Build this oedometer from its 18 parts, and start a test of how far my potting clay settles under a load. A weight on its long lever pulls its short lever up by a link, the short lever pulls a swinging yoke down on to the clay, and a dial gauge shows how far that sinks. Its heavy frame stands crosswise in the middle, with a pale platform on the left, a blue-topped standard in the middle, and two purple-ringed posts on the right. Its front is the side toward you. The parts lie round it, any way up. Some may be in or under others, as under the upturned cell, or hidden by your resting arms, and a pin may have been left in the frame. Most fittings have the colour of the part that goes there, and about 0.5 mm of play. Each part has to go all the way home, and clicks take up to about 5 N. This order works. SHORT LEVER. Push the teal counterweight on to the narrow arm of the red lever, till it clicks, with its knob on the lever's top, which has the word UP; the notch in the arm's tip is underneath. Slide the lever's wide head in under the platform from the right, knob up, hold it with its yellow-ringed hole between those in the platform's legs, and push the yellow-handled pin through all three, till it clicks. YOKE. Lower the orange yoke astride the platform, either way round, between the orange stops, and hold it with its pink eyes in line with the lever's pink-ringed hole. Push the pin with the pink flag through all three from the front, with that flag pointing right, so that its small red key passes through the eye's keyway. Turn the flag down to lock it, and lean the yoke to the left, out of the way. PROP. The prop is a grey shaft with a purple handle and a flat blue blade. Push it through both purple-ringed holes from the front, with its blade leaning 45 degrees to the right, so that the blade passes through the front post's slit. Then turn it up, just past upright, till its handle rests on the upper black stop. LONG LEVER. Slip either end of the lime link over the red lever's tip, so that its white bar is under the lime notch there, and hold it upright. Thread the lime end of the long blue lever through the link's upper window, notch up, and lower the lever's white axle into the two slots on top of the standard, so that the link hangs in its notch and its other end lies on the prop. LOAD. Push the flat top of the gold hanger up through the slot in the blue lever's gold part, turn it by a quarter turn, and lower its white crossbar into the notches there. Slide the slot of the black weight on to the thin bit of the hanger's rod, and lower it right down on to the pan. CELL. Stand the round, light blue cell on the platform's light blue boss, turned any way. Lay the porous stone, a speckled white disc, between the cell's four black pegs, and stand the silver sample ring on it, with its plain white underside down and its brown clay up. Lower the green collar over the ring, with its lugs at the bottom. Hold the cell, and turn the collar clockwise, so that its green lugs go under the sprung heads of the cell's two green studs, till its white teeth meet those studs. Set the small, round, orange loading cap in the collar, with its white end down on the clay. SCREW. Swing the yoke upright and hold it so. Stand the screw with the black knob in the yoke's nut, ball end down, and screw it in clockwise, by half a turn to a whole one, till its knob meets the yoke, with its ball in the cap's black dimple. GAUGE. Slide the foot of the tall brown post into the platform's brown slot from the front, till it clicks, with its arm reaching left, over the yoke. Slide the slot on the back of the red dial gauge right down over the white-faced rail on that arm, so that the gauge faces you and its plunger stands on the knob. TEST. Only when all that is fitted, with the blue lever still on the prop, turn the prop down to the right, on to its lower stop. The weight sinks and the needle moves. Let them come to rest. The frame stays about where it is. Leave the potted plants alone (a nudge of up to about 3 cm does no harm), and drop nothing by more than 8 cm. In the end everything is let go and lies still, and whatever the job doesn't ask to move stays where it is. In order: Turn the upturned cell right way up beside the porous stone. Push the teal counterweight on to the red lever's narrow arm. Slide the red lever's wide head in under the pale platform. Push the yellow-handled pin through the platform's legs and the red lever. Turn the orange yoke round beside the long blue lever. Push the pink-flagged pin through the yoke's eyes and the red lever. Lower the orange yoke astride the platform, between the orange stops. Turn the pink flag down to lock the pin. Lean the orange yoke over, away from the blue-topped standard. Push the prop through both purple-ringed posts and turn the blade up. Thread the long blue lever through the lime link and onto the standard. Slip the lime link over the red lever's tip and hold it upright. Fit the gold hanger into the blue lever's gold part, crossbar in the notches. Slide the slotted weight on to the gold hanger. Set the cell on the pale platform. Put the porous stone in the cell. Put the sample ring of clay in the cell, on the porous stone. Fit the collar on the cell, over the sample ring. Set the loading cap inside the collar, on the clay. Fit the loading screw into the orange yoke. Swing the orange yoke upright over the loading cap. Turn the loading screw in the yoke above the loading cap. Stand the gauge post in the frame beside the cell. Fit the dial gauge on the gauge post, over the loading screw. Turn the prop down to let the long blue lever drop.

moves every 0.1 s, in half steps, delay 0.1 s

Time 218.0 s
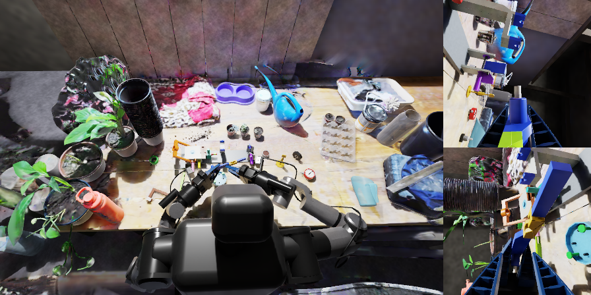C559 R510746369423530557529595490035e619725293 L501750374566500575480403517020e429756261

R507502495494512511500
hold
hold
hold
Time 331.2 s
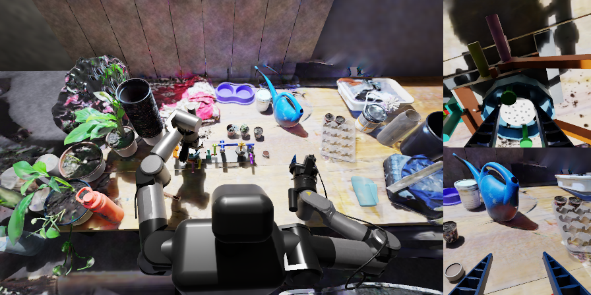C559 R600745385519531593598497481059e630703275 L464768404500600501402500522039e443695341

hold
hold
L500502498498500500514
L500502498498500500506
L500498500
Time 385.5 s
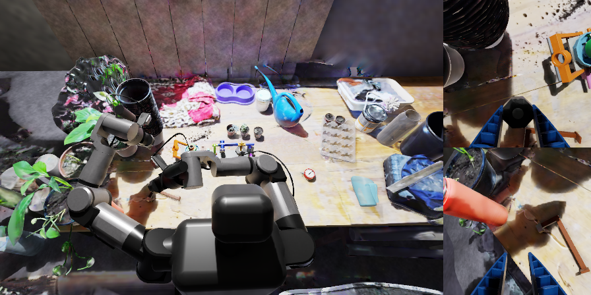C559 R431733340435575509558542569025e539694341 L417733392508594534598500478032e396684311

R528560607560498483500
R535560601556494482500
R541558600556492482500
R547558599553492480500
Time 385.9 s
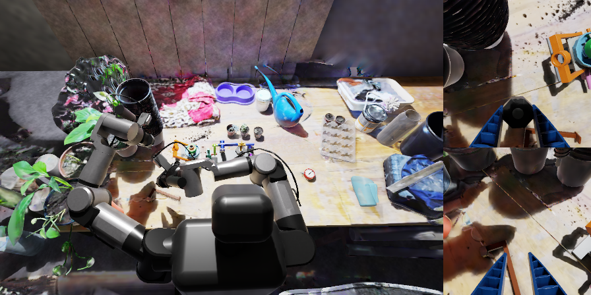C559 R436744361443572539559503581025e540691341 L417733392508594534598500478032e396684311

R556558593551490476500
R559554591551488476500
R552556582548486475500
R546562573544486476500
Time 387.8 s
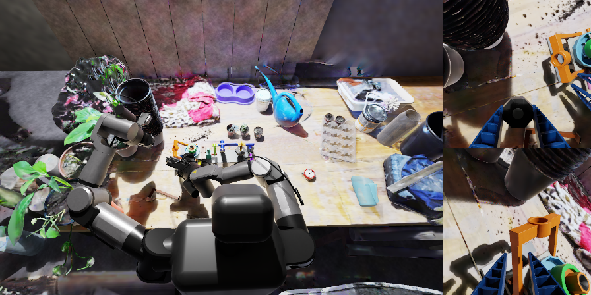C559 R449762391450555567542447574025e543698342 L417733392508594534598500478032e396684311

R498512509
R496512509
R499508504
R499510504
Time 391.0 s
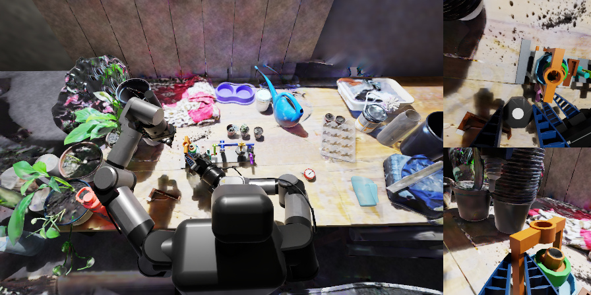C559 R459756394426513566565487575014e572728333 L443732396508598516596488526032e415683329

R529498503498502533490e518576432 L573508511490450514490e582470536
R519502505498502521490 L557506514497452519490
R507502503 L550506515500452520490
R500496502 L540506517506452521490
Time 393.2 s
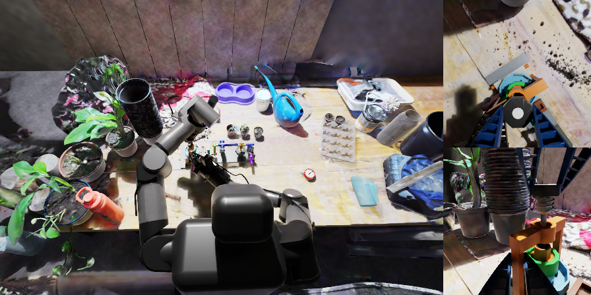C559 R463756394425500567567500575014e575739323 L464739404469594516548501588032e448678340

L496504501
hold
hold
hold
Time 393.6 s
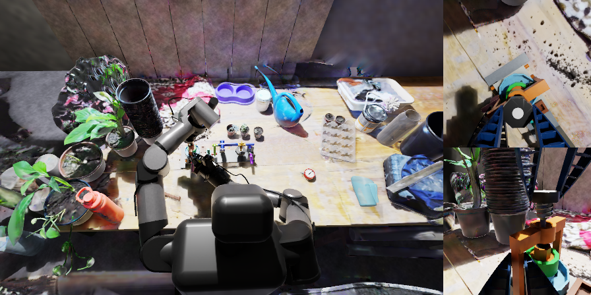C559 R463756394425500567567500575014e575739323 L464740404469593517549501587032e448677340

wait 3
L500504500
L500508500
L498510500
L498512498
L498510498
L498508500e500490498
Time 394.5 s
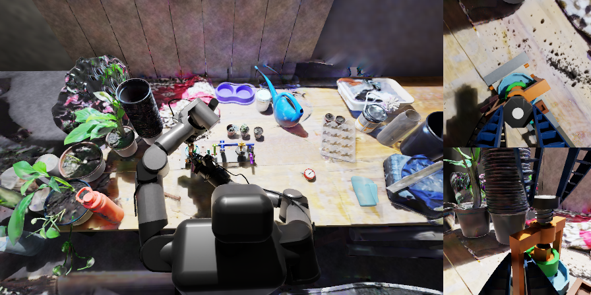C559 R463756394425500567567500575014e575739323 L464742404469593517549500587032e447677340

L498506500e502488498
L496502503
L498504500
L500504500
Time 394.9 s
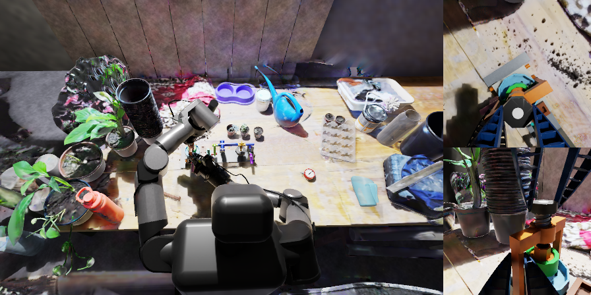C559 R463756394425500567567500575014e575739323 L464743404469593517548501587032e447676340

L500506500
L500508500
L500508500
L500510500
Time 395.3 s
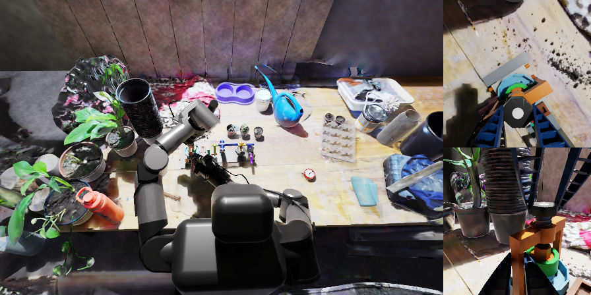C559 R463756394425500567567500575014e575739323 L464744404469593517548500588032e447677340

L500510500e502492498
L500510500e502490498
L498504500
L500506500
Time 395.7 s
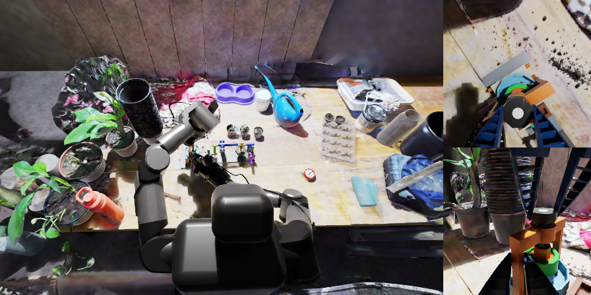C559 R463756394425500567567500575014e575739323 L464746404469594517548500588032e447676339

L500504500
hold
L500504500
L500504500
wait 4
L500502500500528502504
L500500500500554500500
L500500500500562498500
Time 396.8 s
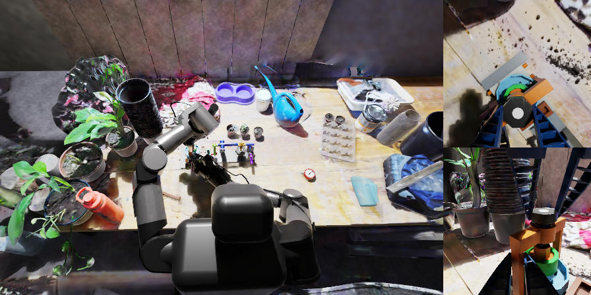C559 R463756394425500567567500575014e575739323 L464746404471593521561501580032e444675339

L500500500500560500500
L500500500502560500500
L500500500502560498500e440512483
L500500500500560498500e444518484
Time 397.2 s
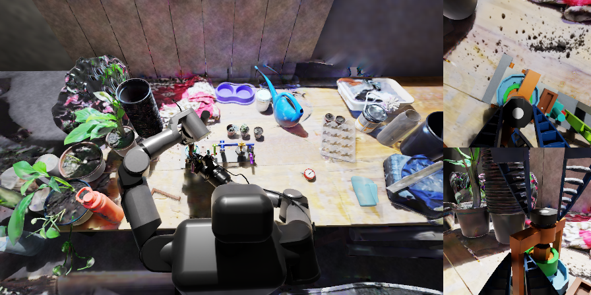C559 R463756394426500567567500574014e575739323 L464746404484593532590501543032e431674335

L500502500500560498500
L500502500502560498500
L500502500502558498500
L500502500500558498500
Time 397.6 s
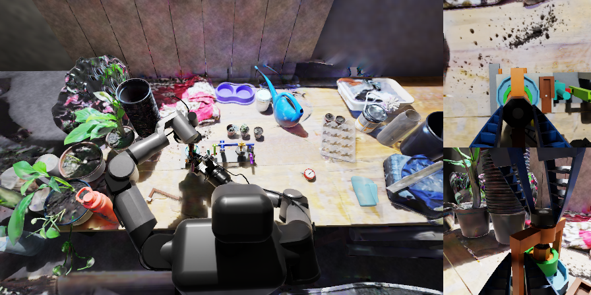C559 R463756394426500567567500574014e575739323 L464746404500593536600500498032e421676332

L500500500500558500500
L500500502500558498500
L500502502500558498500e487530498
L500502502500558498500e494532501
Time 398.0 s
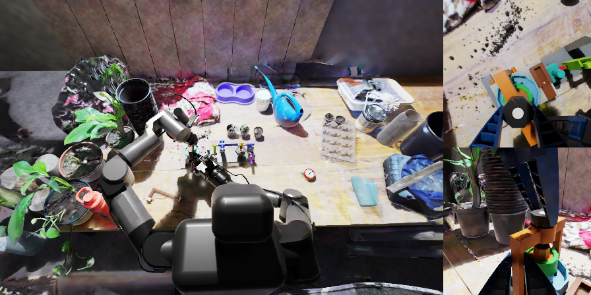C559 R463756394426500567567500574014e575739323 L464746404516593532588501453032e417679330

L500500500500558498500
L500500500500556498500
L500502502500558498500
L500502502500532498500
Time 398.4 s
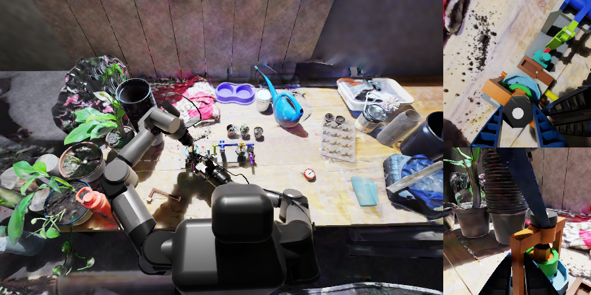C559 R463756394426500567567500574014e575739323 L464747404530593522558501418032e418684331

hold
hold
hold
R500500500498500502514 L500500502500500500514
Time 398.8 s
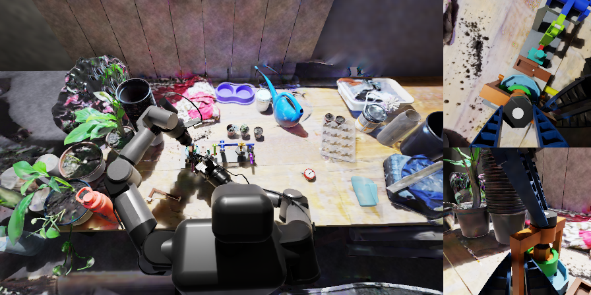C559 R463756394426500567567500574014e575739323 L465747404532593519551500414032e419685332

R500500500498500502513 L500500502500500500514
R500502500500500500510 L500500500500500500509
hold
hold
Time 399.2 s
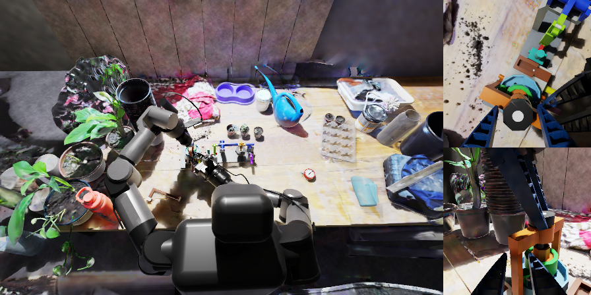C559 R463756394425500567567500575025e576739323 L465747404532593519551500414045e419685332

hold
R507502495 L500498500500462500500
R514500487 L500500500498430500500
R513500492 L499500496500452500500
R521502484 L500498498500450502500
R534502473 L498498500500422502500
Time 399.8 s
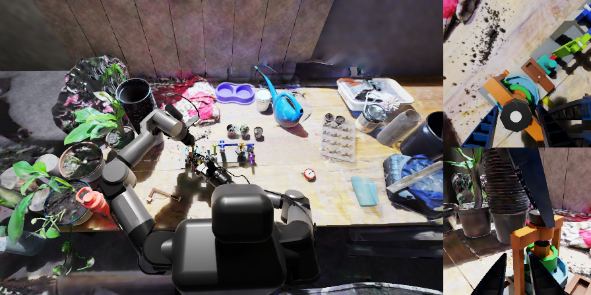C559 R465755392425500566566500575025e578740322 L464747404523593529581499441045e417683330

R525506483 L504498499500416502500e514496508
R511504496 L502498500500412502500e527502515
L508500497500414500500
L506498497500416502500
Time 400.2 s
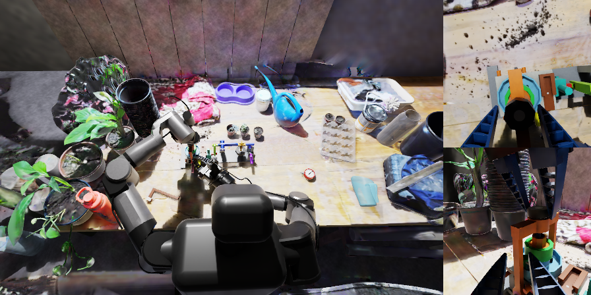C559 R468756389425500566566500575025e582740320 L464747404500593536600499502045e421681332

L502498500500416502500
L502498502500414502500
L502498502498414502500
L505496503498414502500
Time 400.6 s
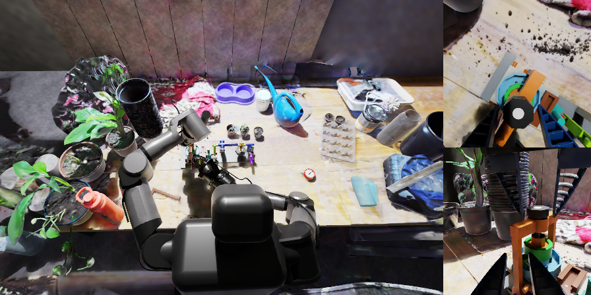C559 R469756389425500566566500575025e582740320 L464747404478593528578500563045e433681338

L504496501500452500494
L504498501500490500494
L498498500500500500487
L498498500500500500487
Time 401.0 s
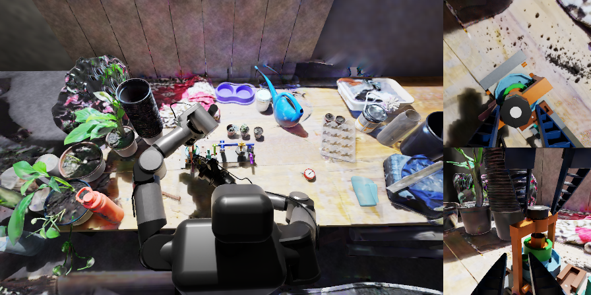C559 R469756389425500567567500575025e582740320 L464747404470593520556500583037e444681340

L500498500500500500487
L500498500500500500487
L500498500500500500494
L498500500500500500494
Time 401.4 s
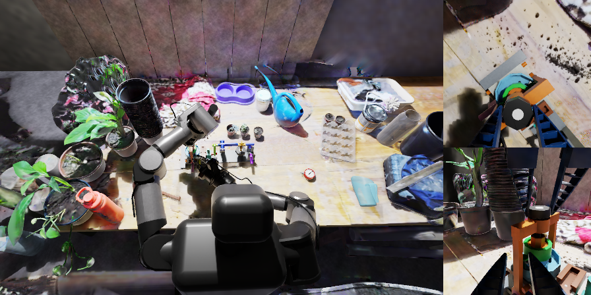C559 R469756389425500567567500575025e582740320 L464747404471593520556500583034e443681340

L498500500500500500494
L500500500500500500504
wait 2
L500500500500514500500
L500500500500530500500
L498502500500536500500
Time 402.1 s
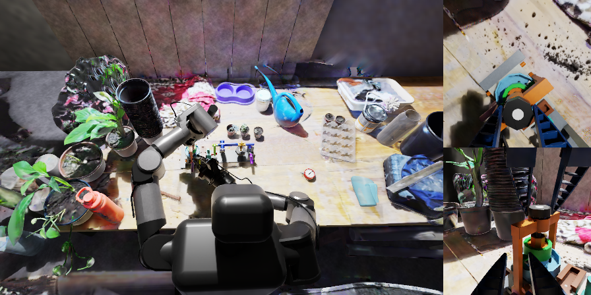C559 R469756389425500567567500575025e582740320 L464747404472593522563500578035e442681340

L500502500500536500500
L500502500502534500500
L500502500502534500500
L500502500500534500500
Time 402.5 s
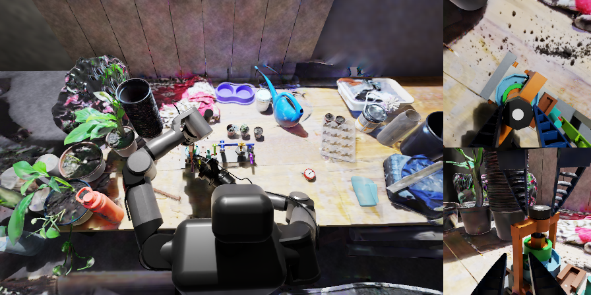C559 R469756389425500567567500575025e582740320 L464747404478593529581501558035e434680338

L500500500500534498500
L500500498500536498500
L500502498500536500500
L502502500502534498500
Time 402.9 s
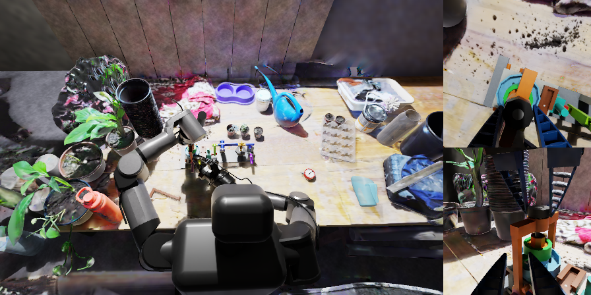C559 R469756389425500567567500575025e582740320 L464747404487593534594501534035e427680335

L502502500502534498500
L500502500500534500500
L502500500500534498500
L500500500500534498500
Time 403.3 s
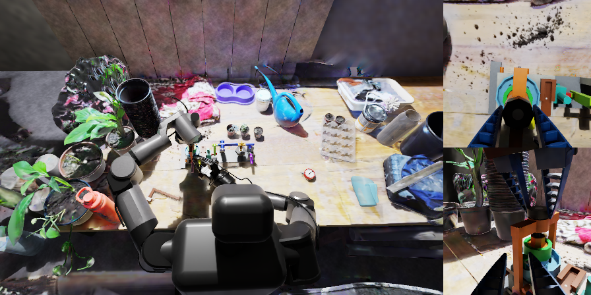C559 R469756389425500567567500575025e582740320 L464747404497593536600501508035e422681333

L500502500500534498500
L502502500500534498500
L500500500500532498500
L500500500502532498500e485518495
